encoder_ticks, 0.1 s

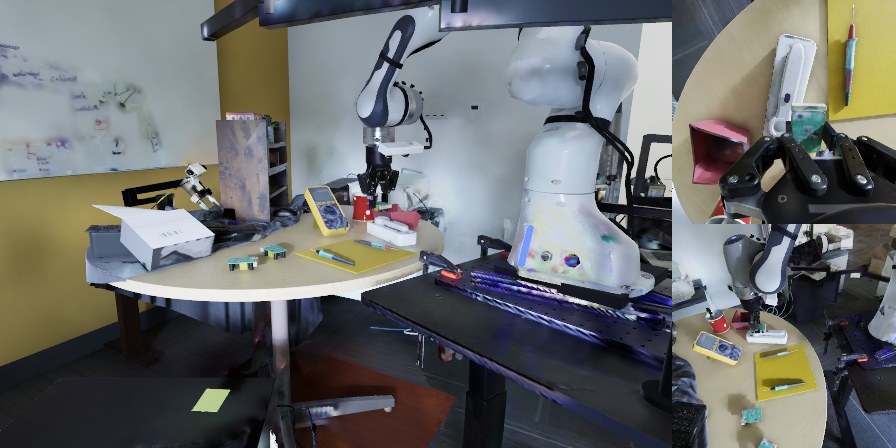R joints -11 21 2 -130 -6 152 -2, 536 -77 103, 2 -3 -100, 5 100 -3, 43. Camera -335 761 304, 77 -60 -21, -62 -79 -1
1927,2288,2076,566,1984,3779,2026,43

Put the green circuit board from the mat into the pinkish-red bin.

1882,2330,2079,649,2016,3722,1972,2
